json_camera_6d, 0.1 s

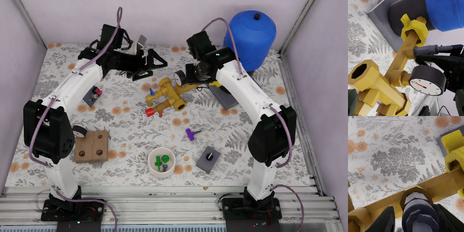R 81 -141 937, -12 0 99, 99 -11 12, 32. L -60 -163 893, 82 5 57, 57 -19 -80, 92. Camera 956, 4 -49 -87
{"right": {"position": [0.081, -0.141, 0.937], "rotation": [-0.114, -0.993, -0.009, 0.987, -0.115, 0.117], "gripper": 0.032}, "left": {"position": [-0.060, -0.163, 0.893], "rotation": [-0.067, -0.980, 0.187, 0.573, -0.191, -0.797], "gripper": 0.092}}

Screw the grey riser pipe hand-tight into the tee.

{"right": {"position": [0.080, -0.155, 0.931], "rotation": [-0.262, -0.960, -0.095, 0.940, -0.277, 0.201], "gripper": 0.032}, "left": {"position": [-0.098, -0.153, 0.910], "rotation": [0.050, -0.998, 0.030, 0.684, 0.012, -0.729], "gripper": 0.093}}
